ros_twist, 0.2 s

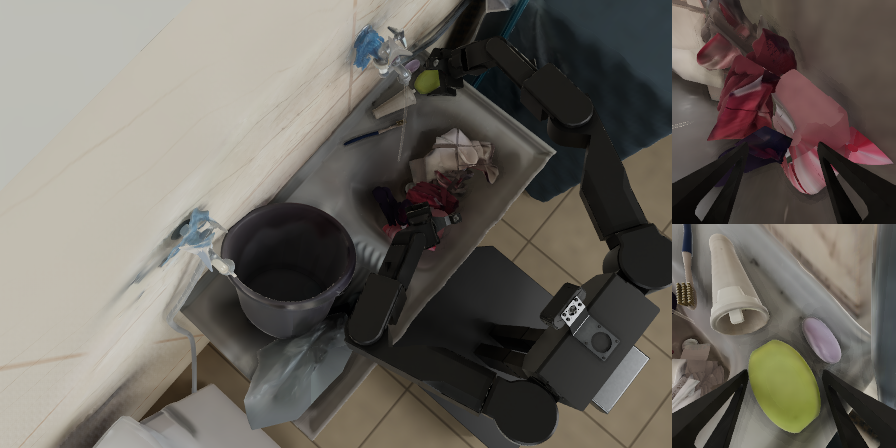R 652 -373 229, 47 39 -79, 74 -67 11, 84. L 405 -62 135, 13 -35 -93, -83 48 -30, 78. Camera 414 296 1615, 12 -13 -99, -75 -66 -1

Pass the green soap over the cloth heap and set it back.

right_twist: {linear: {x: 0.000, y: 0.000, z: 0.000}, angular: {x: 0.00, y: 0.00, z: 0.00}}
right_gripper: {position: 0.085}
left_twist: {linear: {x: 0.004, y: 0.002, z: 0.001}, angular: {x: 0.00, y: 0.00, z: 0.00}}
left_gripper: {position: 0.079}
